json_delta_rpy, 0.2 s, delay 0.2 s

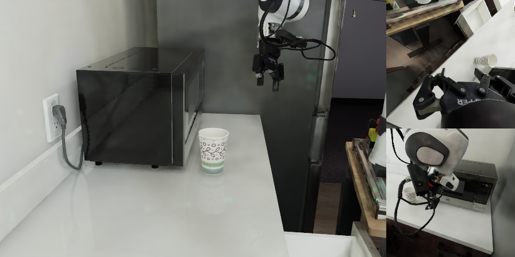R 393 -94 207, -7 42 -90, 51 79 33, 88. Camera 288 1116 466, 28 -91 -32, -96 -29 0

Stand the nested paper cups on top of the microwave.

{"arm": {"position": {"x": 1.0, "y": 16.0, "z": -11.1}, "rotation": {"roll": 5.0, "pitch": 2.1, "yaw": -6.2}}}
